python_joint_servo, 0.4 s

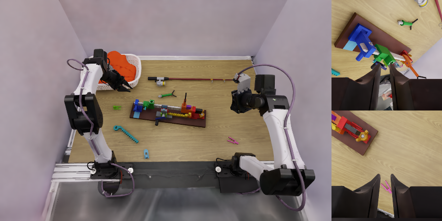R joints -3 60 63 -57 -18 -23, 247 -278 211, 58 28 -77, 43 -90 -1, 18. L joints 4 108 95 -62 29 -41, 390 231 162, 26 -47 -85, 58 -63 52, 16. Camera -183 49 938, 49 -1 -87, -1 -100 1
right.servo_j([-0.060, 1.045, 1.103, -0.991, -0.314, -0.395])
right.gripper.move(0.018)
left.servo_j([0.070, 1.887, 1.660, -1.076, 0.508, -0.714])
left.gripper.move(0.016)

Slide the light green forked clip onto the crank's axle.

left.servo_j([0.165, 1.944, 1.667, -1.219, 0.418, -1.024])
left.gripper.move(0.017)
